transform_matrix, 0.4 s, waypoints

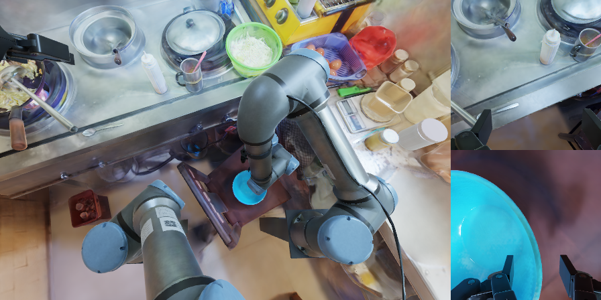R 283 -165 -269, -26 8 -96, 91 -30 -28, 49. L 380 357 446, 51 0 -86, -3 -100 -2, 88. Camera 68 12 765, 32 -2 -95, -3 -100 2
right matrix: 0.312 0.913 -0.264 0.283 0.950 -0.302 0.081 -0.165 -0.006 -0.276 -0.961 -0.269; gripper: 0.049
left matrix: 0.860 -0.030 0.509 0.380 -0.035 -0.999 0.001 0.357 0.509 -0.018 -0.861 0.446; gripper: 0.088

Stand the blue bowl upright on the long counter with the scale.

right matrix: 0.313 0.913 -0.262 0.281 0.950 -0.302 0.081 -0.164 -0.005 -0.275 -0.962 -0.274
